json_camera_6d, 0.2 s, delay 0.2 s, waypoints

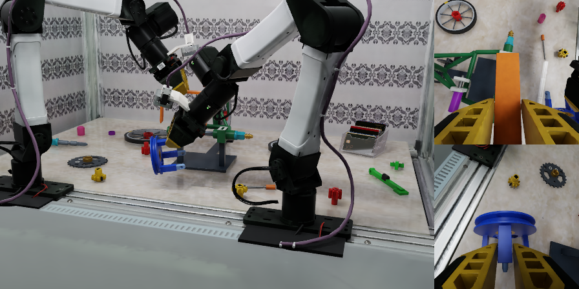R -104 -8 1103, -68 65 33, -2 -47 88, 14. L -84 -137 1226, 61 78 13, -7 22 -97, 26. Camera 398, 1 -96 -27
{"right": {"position": [-0.104, -0.008, 1.103], "rotation": [-0.730, -0.597, -0.333, -0.020, -0.468, 0.883], "gripper": 0.014}, "left": {"position": [-0.084, -0.137, 1.226], "rotation": [0.792, -0.582, -0.184, -0.066, 0.218, -0.974], "gripper": 0.026}}

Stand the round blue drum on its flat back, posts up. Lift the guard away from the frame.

{"right": {"position": [-0.099, -0.011, 1.106], "rotation": [-0.899, -0.182, -0.398, -0.249, -0.535, 0.807], "gripper": 0.000}, "left": {"position": [-0.125, -0.158, 1.235], "rotation": [0.754, -0.657, 0.008, 0.219, 0.239, -0.946], "gripper": 0.000}}
